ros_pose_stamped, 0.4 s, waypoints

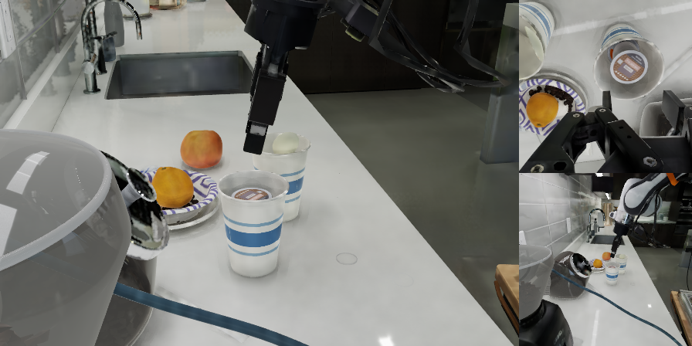R 483 -127 178, 23 1 -97, -2 100 0, 54. Camera 450 498 413, 4 -91 -41, -100 -4 0
pose: {position: {x: 0.4833, y: -0.1275, z: 0.1782}, orientation: {x: -0.012, y: 0.993, z: 0.002, w: 0.113}}
gripper: {position: 0.0542}

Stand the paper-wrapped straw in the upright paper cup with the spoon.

pose: {position: {x: 0.5055, y: -0.0224, z: 0.1317}, orientation: {x: 0.181, y: 0.982, z: 0.032, w: 0.048}}
gripper: {position: 0.0320}
